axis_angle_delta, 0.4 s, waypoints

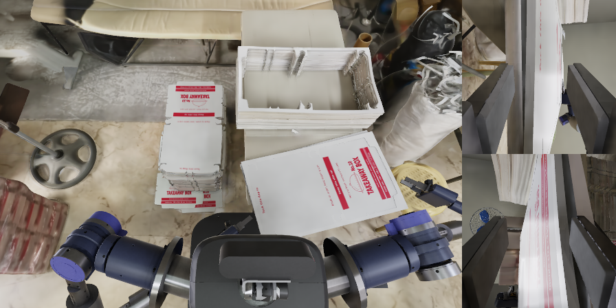R 321 -725 51, 56 82 -12, 4 -18 -98, 37. L 153 -9 37, 62 -77 -16, 3 -18 98, 32. Camera -11 58 1212, 37 0 -93, 0 -100 -1

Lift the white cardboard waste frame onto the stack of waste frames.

right position: -0.6 2.8 -0.5; rotation: 0.56 0.11 0.82 0.4; gripper: 3.6
left position: 0.3 -0.8 -1.5; rotation: -0.81 0.40 0.42 0.6; gripper: 3.2
